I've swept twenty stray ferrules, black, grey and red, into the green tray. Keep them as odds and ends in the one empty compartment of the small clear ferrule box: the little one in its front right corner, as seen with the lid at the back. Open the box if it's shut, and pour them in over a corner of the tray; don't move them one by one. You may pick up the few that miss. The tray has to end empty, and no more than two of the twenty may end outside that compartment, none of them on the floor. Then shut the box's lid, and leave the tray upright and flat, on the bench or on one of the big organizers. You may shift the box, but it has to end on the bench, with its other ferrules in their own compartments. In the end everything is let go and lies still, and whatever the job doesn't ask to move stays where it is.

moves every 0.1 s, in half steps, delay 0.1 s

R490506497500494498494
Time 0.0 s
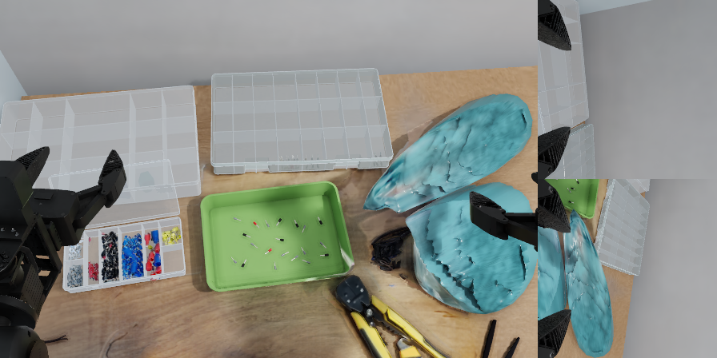C559 R578662349474558577595500531092e571656232 L432662365507527596600498493092e433657220

R480512493502486496494
R461524485502476494485
R452534477501470492487e539496451
R440542474503462490475e555490446
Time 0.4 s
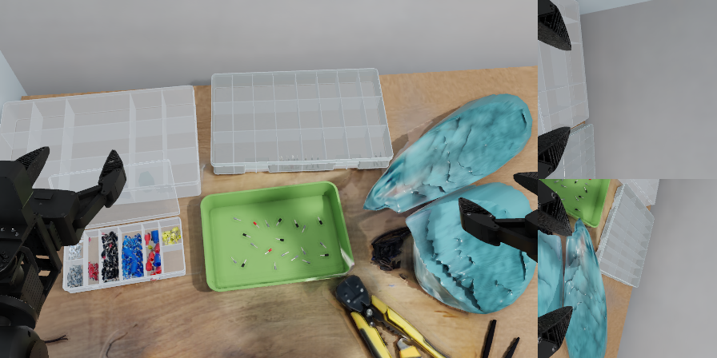C559 R570665347465557574589496546080e574656227 L432662365507527596600498493092e433657220

R438548470503456486480
R434552466501456486471
R432550468501456488479
R428550469503454488473e551482487
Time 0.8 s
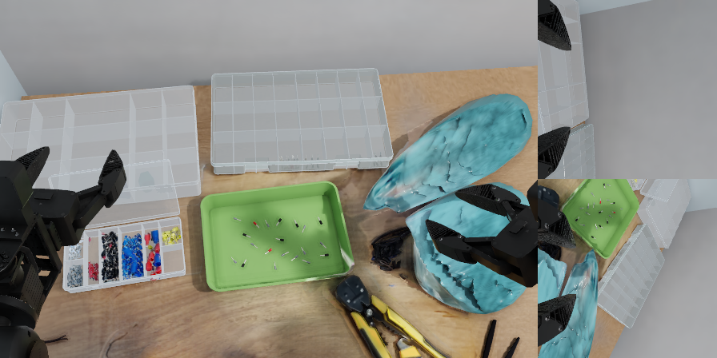C559 R557673341448559562569485571050e583653221 L432662365507527596600498493092e433657220

R430550469503454488481e552480497
R434552468503456486488
R432550468503456488495
R430546471503454488500
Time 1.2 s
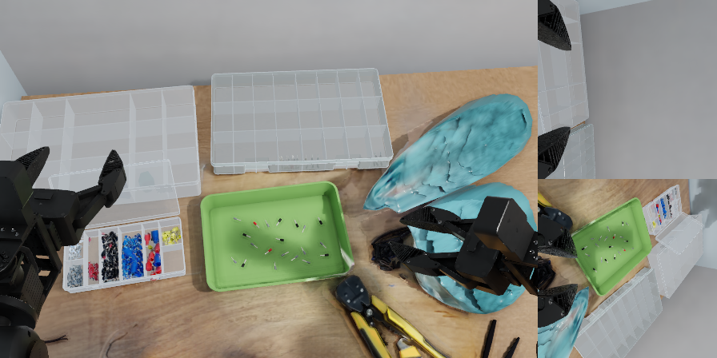C559 R542683335436562545540477589032e591650222 L432662365507527596600498493092e433657220

R430544473503454486500
R430544473503456486500
R430544473503456488500
R440538476503460490500
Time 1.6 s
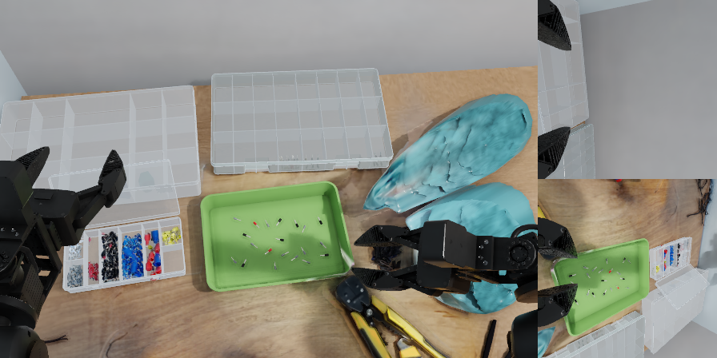C559 R528691329431568525507472596032e594649229 L432662365507527596600498493092e433657220

R451532481503466490500
R465522488503476492500
R475514492502484496500
R490508497500492498500
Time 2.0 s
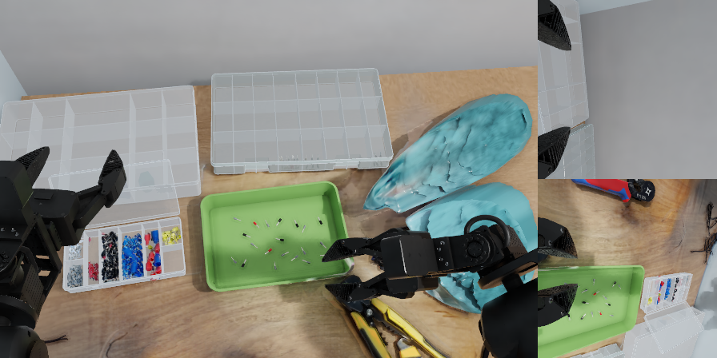C559 R520696326431571514488470595032e594648236 L432662365507527596600498493092e433657220

R498504500
hold
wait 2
R494516502
R486532505
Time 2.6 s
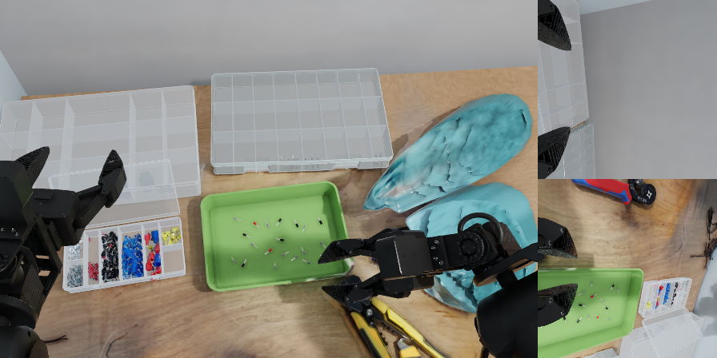C559 R520698326431571513487470594032e593648237 L432662365507527596600498493092e433657220

R481546509
R479552511
R485548511500502500490
R489540511500500500490
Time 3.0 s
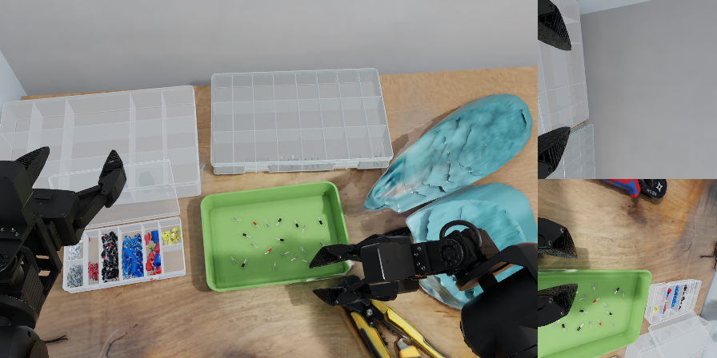C559 R516708328431571513487470594030e590649240 L432662365507527596600498493092e433657220

R493536511500500500485
R495534512500500500489
R496518506500500500478
R498504504500502500482
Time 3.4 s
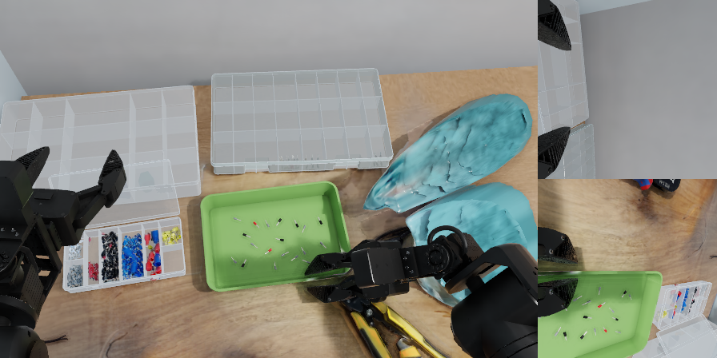C559 R516714330431572513486470594010e588649242 L432662365507527596600498493092e433657220

R498498502500502502490
hold
hold
hold
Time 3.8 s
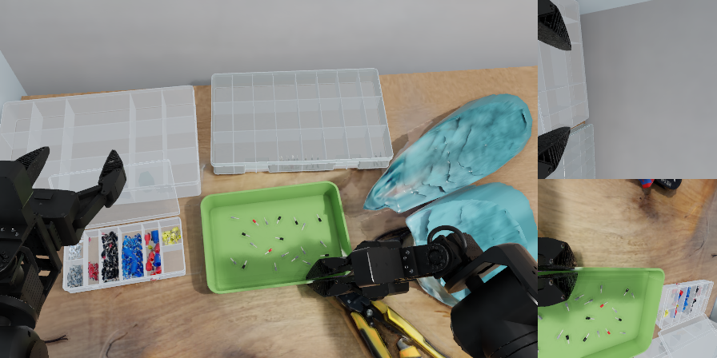C559 R516714330431571513487470594002e588649242 L432662365507527596600498493092e433657220

R498488500
R498476500
R498456502
R500444502
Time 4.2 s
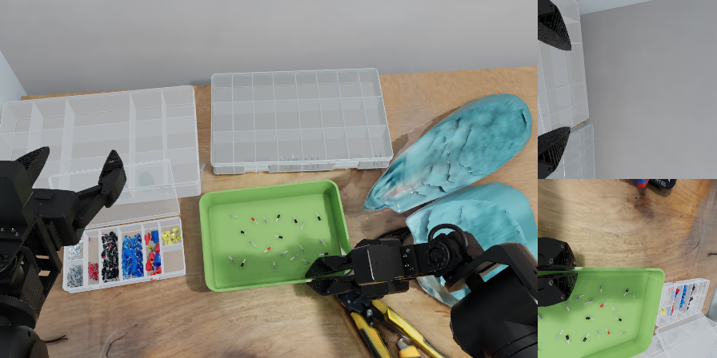C559 R515710330431571513487471595002e588649242 L432662365507527596600498493092e433657220

R500460502
R502486500
hold
hold
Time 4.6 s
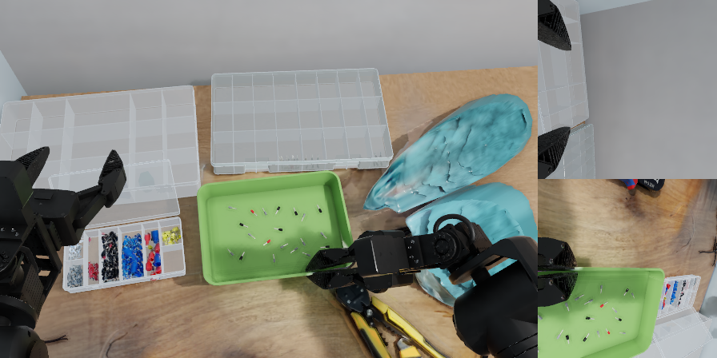C559 R515705330431571513487470594002e589649241 L432662365507527596600498493092e433657220

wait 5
R498484506506496498498 L496488498
R499470510512494495498 L492476497
R499448516526492492498 L482450495e460492507
R499434516533492490498 L476436494e449488511
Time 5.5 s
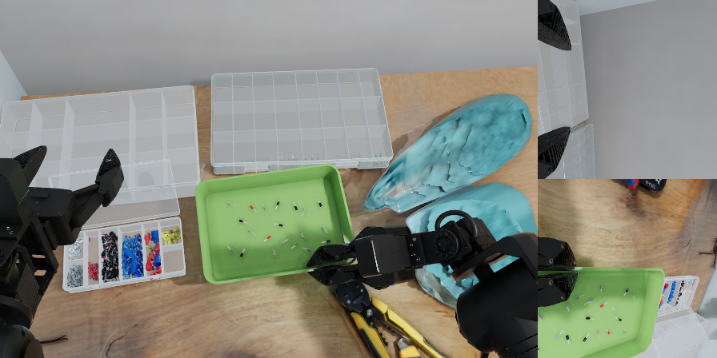C559 R515699332433572517483462591002e591648241 L432659364508528596600496493092e431656221

R501436516532490492498 L466424494
R501442516528488494498 L468422494
R503452520526488492498 L470424494
R499454522526488492498 L474430494e467486522
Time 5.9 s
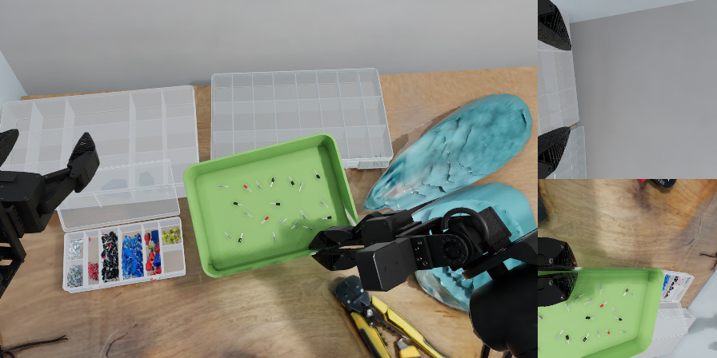C559 R516687335435571527473445579002e595646241 L426645362507528596600497493092e424654224

R495454522523486490498 L480448495e469488516
R493454520521486487498 L480462497
R489450519521486479498 L490482499
R485446517518486473498 L494490500
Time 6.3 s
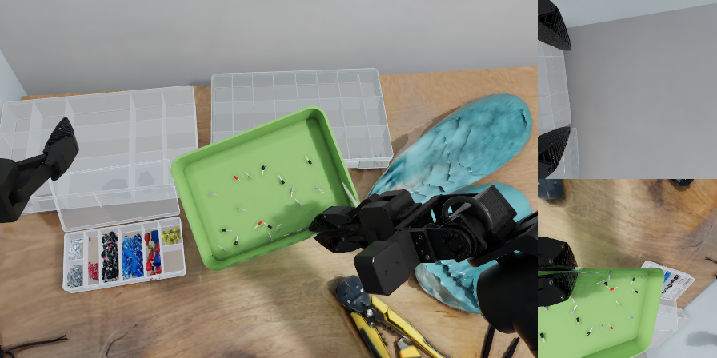C559 R515679338440574531459438567002e596644246 L423638362507527596600498493092e420653227

R475440518516486467498
R469436518514486463498
R457436515511488461498 Le486496497
R455438517509490461498 Le484494497
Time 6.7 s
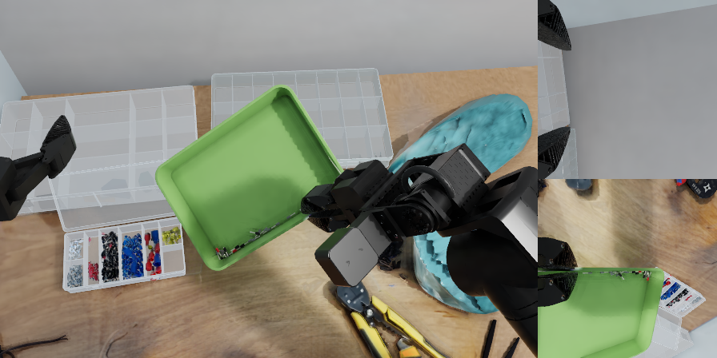C559 R511668341460585533438448558002e590640260 L423637362508527596600497493092e420653227

R441442520503490458498 L498502500
R436446526499492454498
R428450529493494452498e408390630
R428458533489498449498e419324642
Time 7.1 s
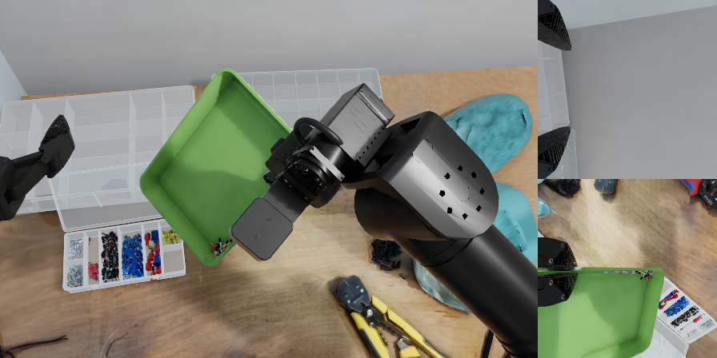C559 R499659344486595527422473556002e572627279 L423638362507527596600498493092e419652227

R442464540493498450498
R451468543497496456498
R468482528507484486498 Le488496497
R483488521521472511498e549470507 Le486496497
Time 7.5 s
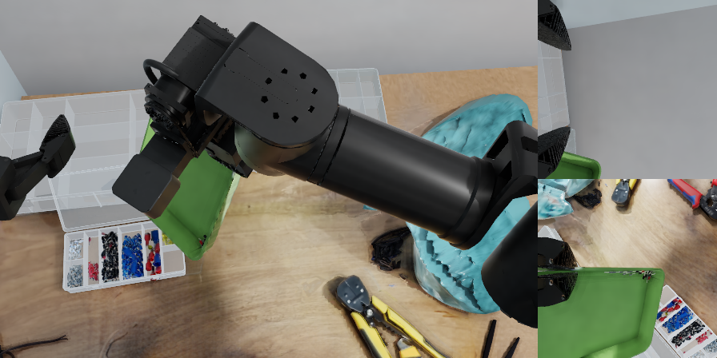C559 R487654350508596525414495550002e562605295 L423637362507527596600497493092e418652227

R499504514522468527498e598494496
R501508512524466530498
R501520514520468533498
R501530514518468533498
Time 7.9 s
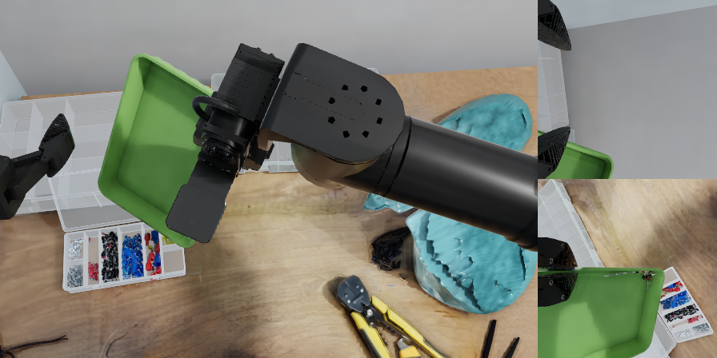C559 R485655353479590539409468525002e576605293 L423637362507527596600498493092e417651226

R498548524514472535498
R496564530508474536498
R496576536504476534498
R499580542504478532498
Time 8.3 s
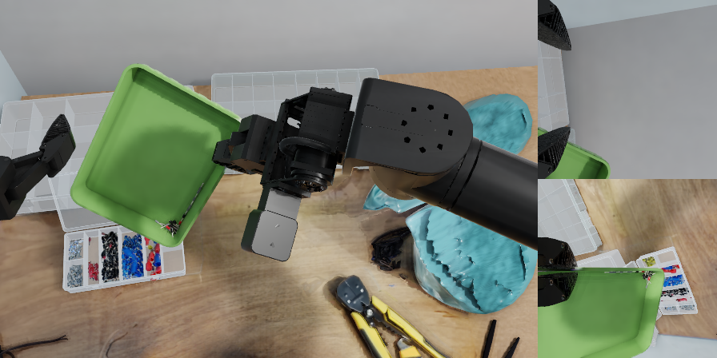C559 R482666358447576538418443501002e586610288 L423637362507527596600498493092e417651226

R496578538504482528498
R496572534504486524498
R493552520503490516498
R499538516501494510498
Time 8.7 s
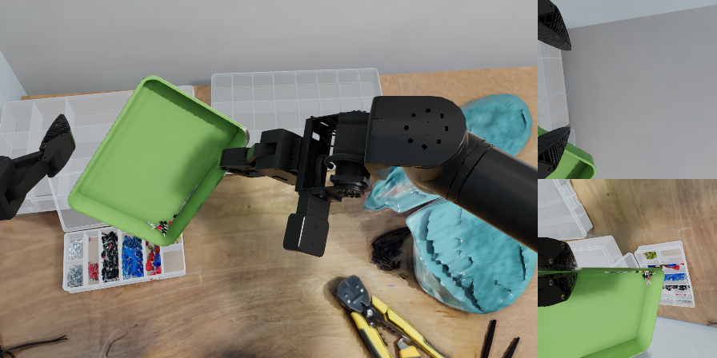C559 R481679364431564533430429490002e584613287 L423637362507527596600498493092e416651226

R497516508500498506498 Le490496497
R502506506 Le490496497
hold
hold
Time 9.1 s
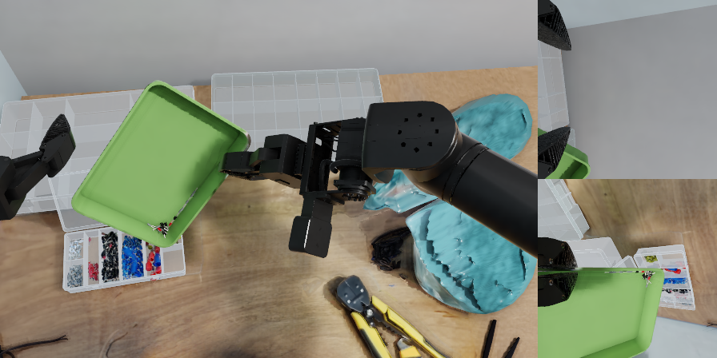C559 R481681365428562532432427489002e582614288 L423637362507527596600498493092e416651226

hold
hold
hold
hold
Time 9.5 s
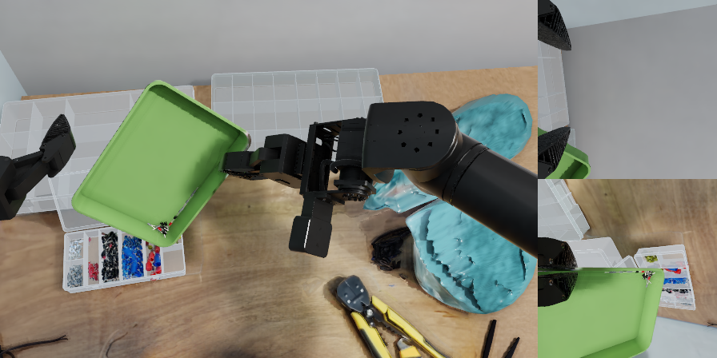C559 R481681365429562532432427489002e583614288 L423637362507527596600498493092e416651226

hold
R507494491502500496498
R517488483501498490498
R524474468501498480498
R529460458502498472498
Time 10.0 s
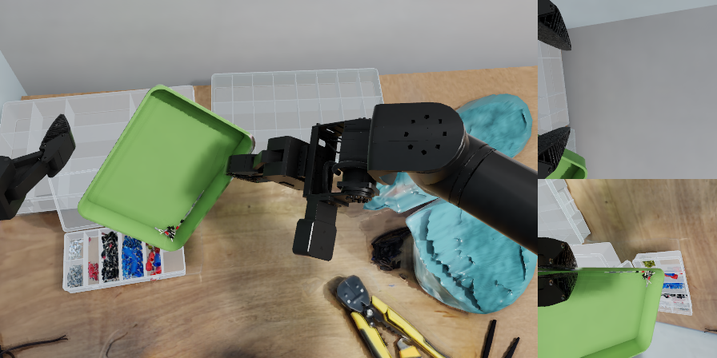C559 R485680362435569532425434489002e586612287 L423637362507527596600498493092e415651226

R527446448504494464498
R528446444503494454498
R516448445503492450498
R509456447501492448498
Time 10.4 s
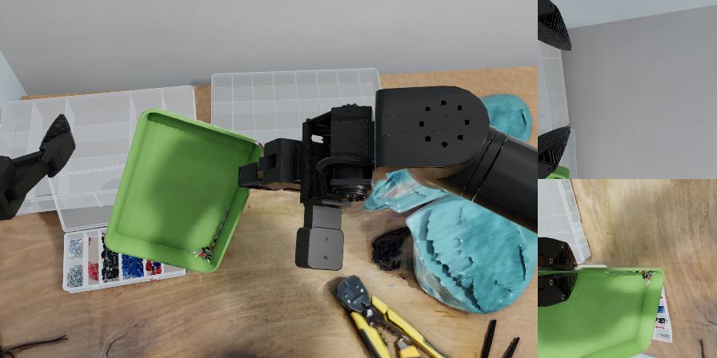C559 R492671351460586531408462487002e587606289 L423637362507527596600498493092e415651226

R497468456497492450498
R492476464497492452498
R487488479495492458498
R483498487496492462498
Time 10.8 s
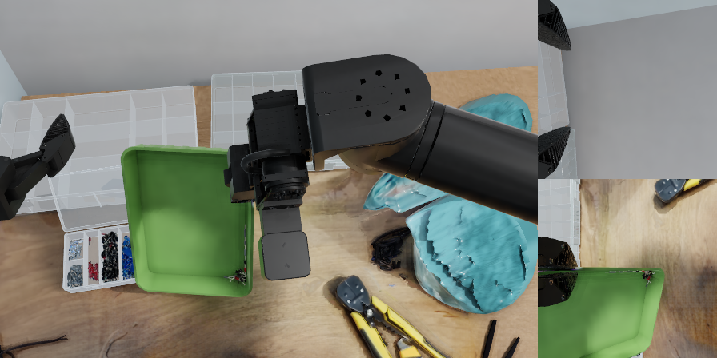C559 R491667342490596526402495482002e575599295 L423637362507527596600498493092e415651226

R486502495496496470498
R484504497497496478498
R490504503499498484498
R494502500499500490498
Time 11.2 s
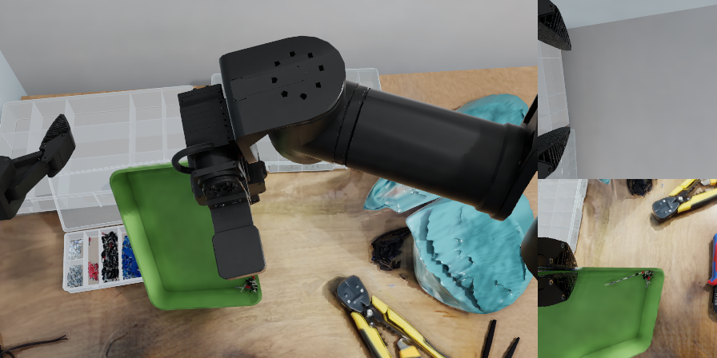C559 R489667342506597524403511480002e562595298 L423637362507527596600498493092e415651226

hold
Re492486503
Re494486502
hold
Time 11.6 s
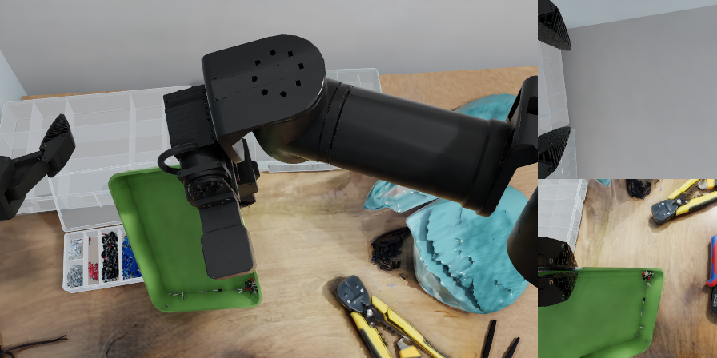C559 R489667342508597524403513480002e559594298 L423637362507527596600498493092e415651226

hold
hold
hold
hold
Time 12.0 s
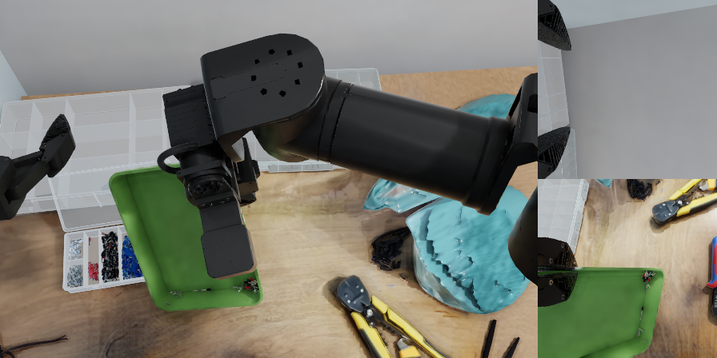C559 R489667342509597524403513480002e559594298 L423637362507527596600498493092e415651226

hold
hold
hold
hold
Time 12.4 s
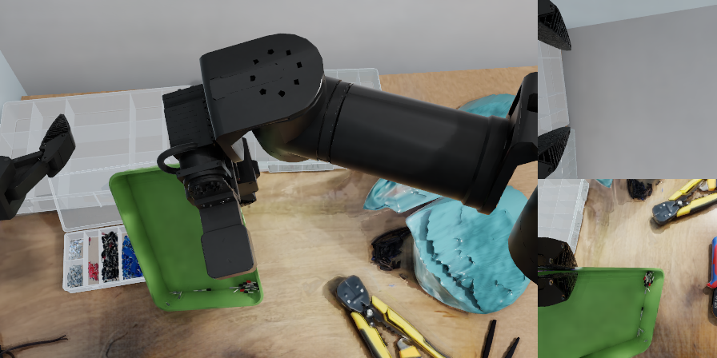C559 R489667342508597524403513480002e559594298 L423637362507527596600498493092e415651226

hold
hold
R500502504496502500498
R503502508494504502498
R509506517489510509498
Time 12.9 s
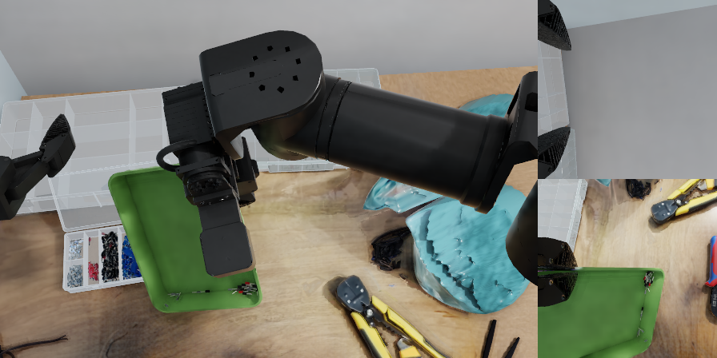C559 R488668342508597521403512481002e558594298 L423637362507527596600498493092e415651226

R514508523483516515498
R522512531477522518498
R528516530473524520498e496504500
R530522526471530524498
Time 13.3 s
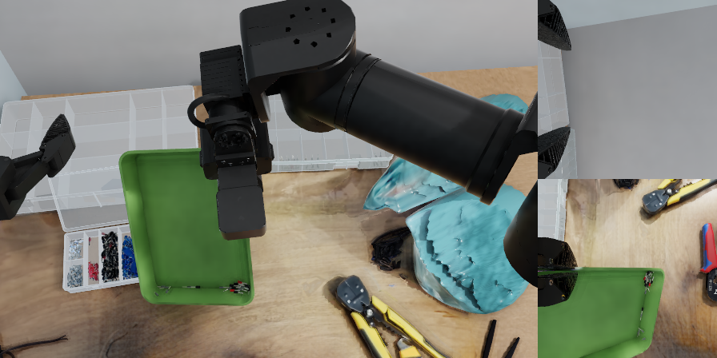C559 R491670347496600505400497493002e558595298 L423637362507527596600498493092e415651226

R534526524472534526498
R537530516470536530498
R539532509472538530498
R538536498474538532498
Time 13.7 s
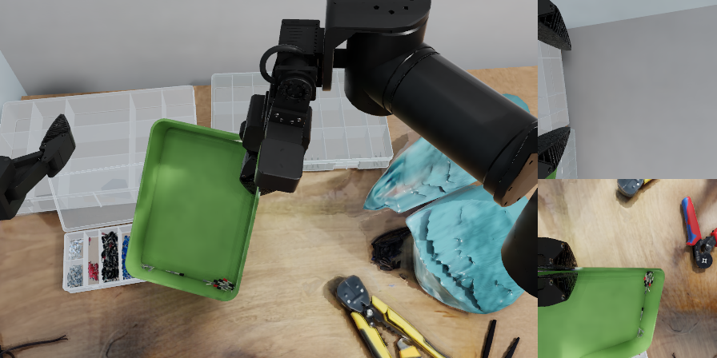C559 R497674350475596488405477520002e563599296 L423637362507527596600498493092e415651226

R535536488476538534498
R535538480478538533498
R528540472480536535498
R522542465482534535498
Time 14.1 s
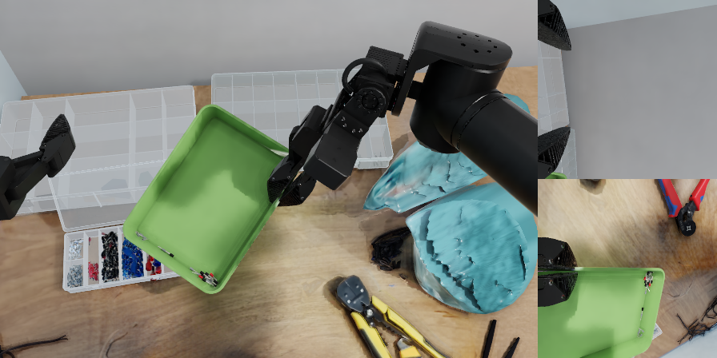C559 R503681347447584486423460549002e578609291 L423637362507527596600498493092e415651226

R520544463482532535498
R513540461486528535498
R514540463490526535498
R510538467496522532498
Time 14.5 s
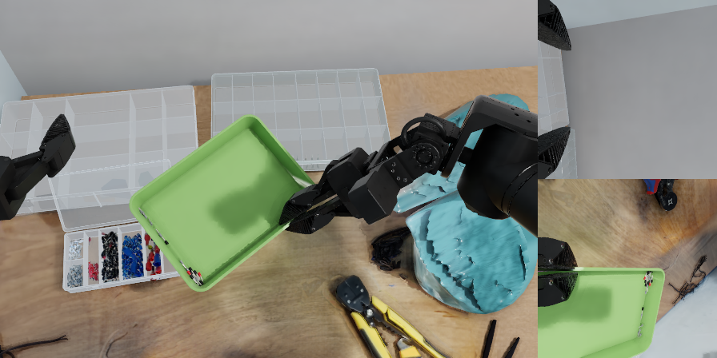C559 R505688341425566493448447567002e591618281 L423637362507527596600498493092e415651226

R508536471500518530498
R505526480508512524498
R507522489511510517498e506532470
R506508498513506513498e503522480
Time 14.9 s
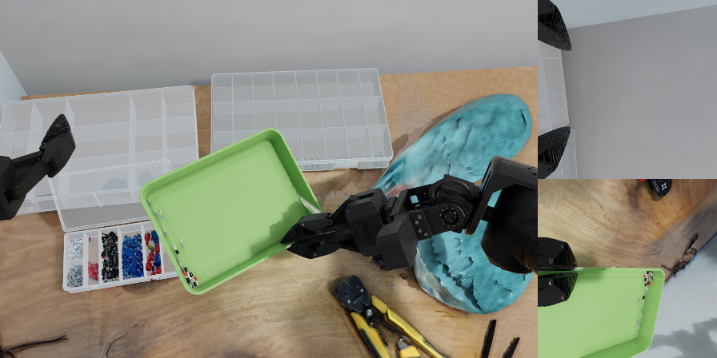C559 R505693337414551504465436568002e596624274 L423637362507527596600498493092e415651226

R504502500511502509498
R502492500512502503498
R504488500512504497498
R506484494510502495498
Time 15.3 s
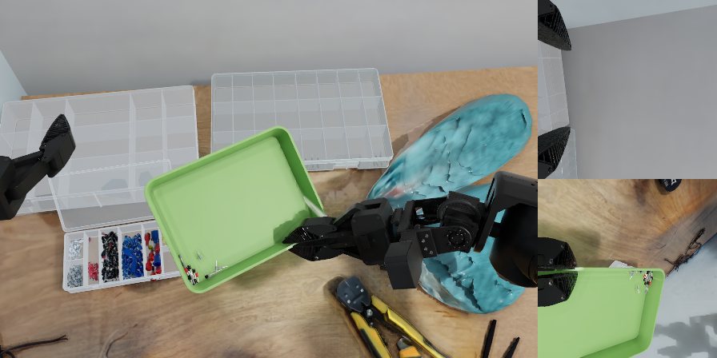C559 R506693338413548510468429563002e598626271 L423637362507527596600498493092e415651226

R504486494506500496498
R502492496
hold
hold
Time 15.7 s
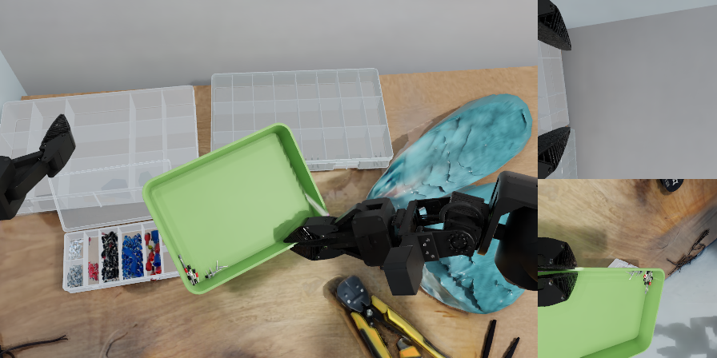C559 R506691337414550512467428561002e602624269 L423637362507527596600498493092e415651226

R504502498
R504502500
hold
hold
hold
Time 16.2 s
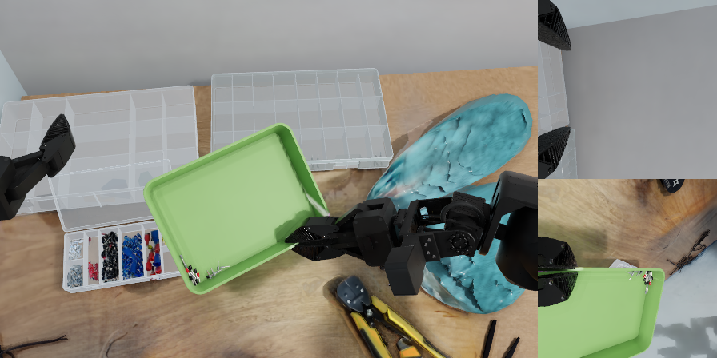C559 R506691337414550512467428561002e602625269 L423637362507527596600498493092e415651226

hold
R498500502504500502498
R496498504506500504498
R491496513512500507498
R489494519519500509498
R487492523523500509498
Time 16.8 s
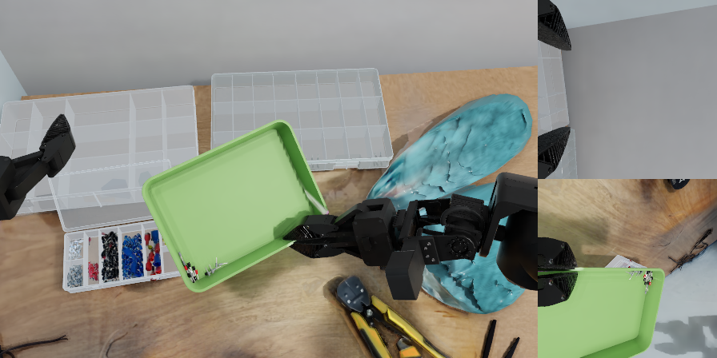C559 R505690340412545516470422554002e601625269 L423637362507527596600498493092e415651226

R486488527527502508498
R486484527530502504498
R486484525532504500498
R485476521534506492498
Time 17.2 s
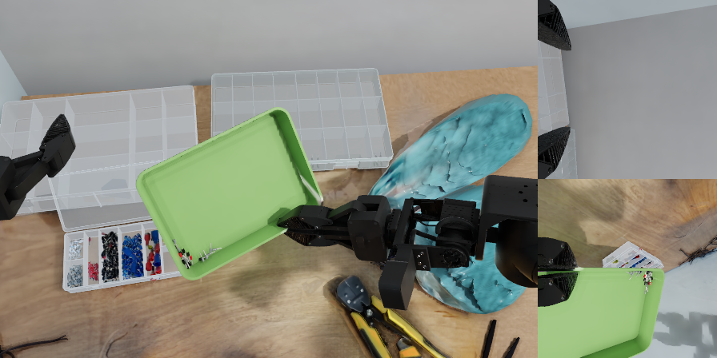C559 R502688346412539526472411537002e601626268 L423637362507527596600498493092e415651226

R487474517533508486498
R480470507529508482498
R478476503527510478498
R474478502523510476498
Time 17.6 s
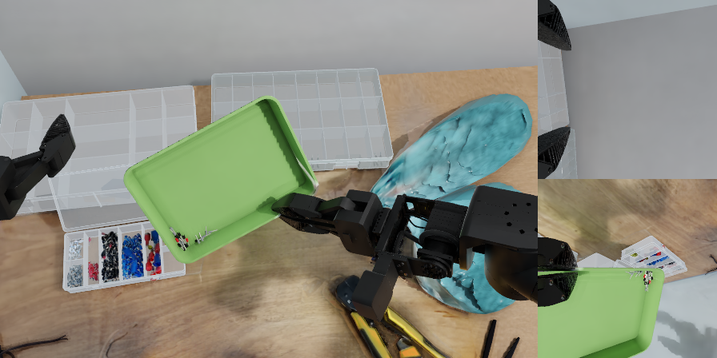C559 R500684350421544542461410520002e605626264 L423637362507527596600498493092e415651226

R472480500518510475498
R470482502514512475498
R464486500510512475498
R462490498507508478498
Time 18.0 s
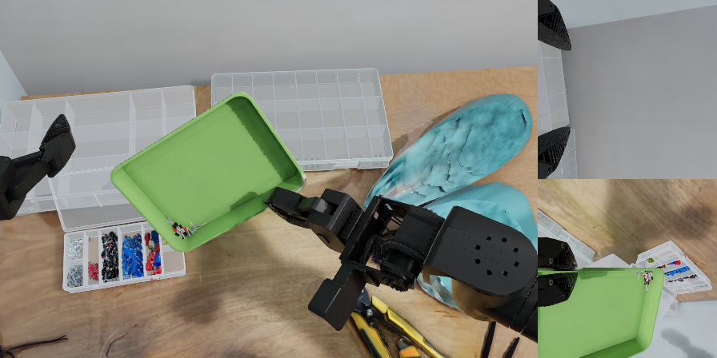C559 R496682352436554555445418517002e604628263 L423637362507527596600498493092e415651226

R462490502505508480498
R471490510503508484498e461520515
R470492506503504488498
R483494509503504492498
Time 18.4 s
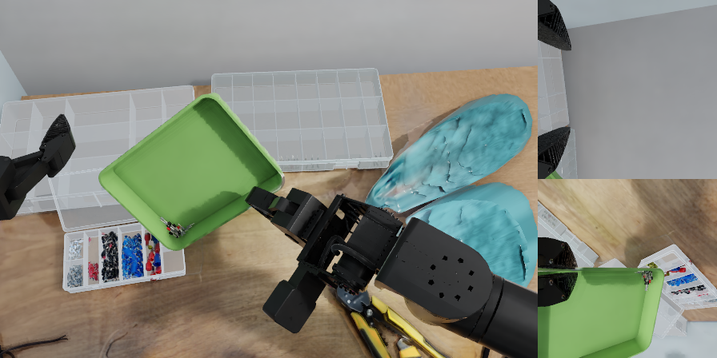C559 R491682352447562558435426519002e597631266 L423637362507527596600498493092e415651226

R488496507502502496498
R494496506
R498496504
R498496504
